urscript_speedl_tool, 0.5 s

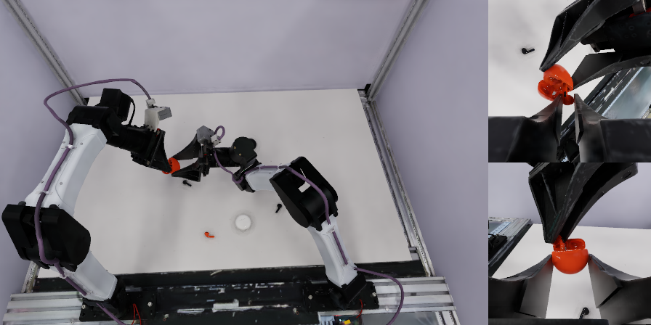R -193 733 418, -97 -19 -15, -16 -1 99, 49. L -215 708 402, 62 77 14, 70 -48 -53, 15. Camera 918, 0 86 50, 100 0 0

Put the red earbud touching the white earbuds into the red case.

speedl(in_tool([0.003, 0.003, -0.003, 0.00, 0.00, 0.00]), a=5) # right
rq_move(234) # right
speedl(in_tool([0.018, 0.004, 0.004, 0.00, 0.00, 0.05]), a=5) # left
rq_move(255) # left
